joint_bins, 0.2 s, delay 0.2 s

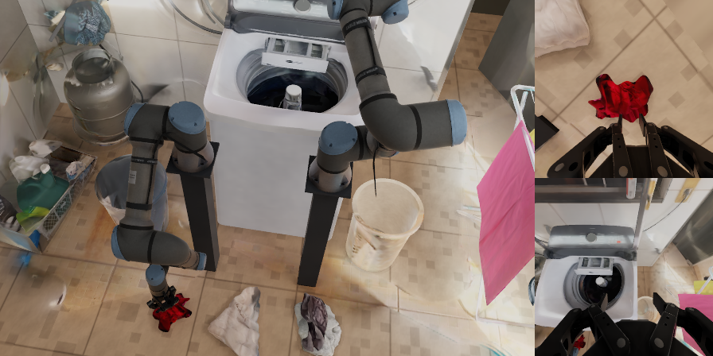R joints -71 -54 -111 -77 82 15, 381 -299 1277, 48 2 -88, 3 -100 0, 88. L joints 91 -219 -73 23 89 -47, -292 382 125, -2 2 -100, -74 68 2, 35. Camera -1080 -152 2264, 59 7 -80, 15 -99 3

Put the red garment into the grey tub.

128 128 128 128 128 128 255 133 127 128 128 126 148 102
